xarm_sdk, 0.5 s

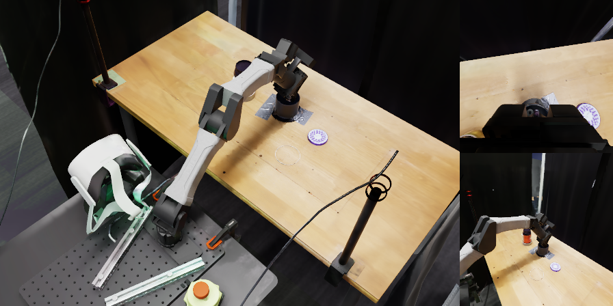R 603 102 56, 64 -11 -76, -14 -99 2, 9. Camera -297 -553 1137, 43 45 -78, 73 -69 0
arm.set_servo_cartesian([602.5, 101.7, 55.9, 178.3, -40.3, -6.8])
arm.set_gripper_position(100)

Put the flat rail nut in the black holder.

arm.set_servo_cartesian([603.3, 103.0, 47.1, 178.5, -39.6, -6.5])
arm.set_gripper_position(274)
